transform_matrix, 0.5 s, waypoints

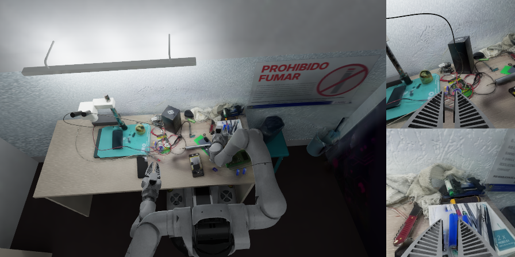R 664 -174 55, 81 -28 -51, -22 -96 17, 25. L 370 271 184, 93 -2 -37, -13 -95 -28, 17. Camera -146 49 1367, 53 -1 -85, -6 -100 -2
right matrix: 0.541 -0.223 0.811 0.664 0.028 -0.959 -0.282 -0.174 0.841 0.175 -0.512 0.055; gripper: 0.025
left matrix: 0.351 -0.127 0.928 0.370 -0.303 -0.953 -0.015 0.271 0.886 -0.275 -0.373 0.184; gripper: 0.017

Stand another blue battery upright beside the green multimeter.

right matrix: 0.544 -0.221 0.809 0.659 0.026 -0.960 -0.280 -0.179 0.839 0.173 -0.516 0.049; gripper: 0.024
left matrix: 0.349 -0.129 0.928 0.369 -0.306 -0.952 -0.017 0.270 0.886 -0.278 -0.371 0.183; gripper: 0.018
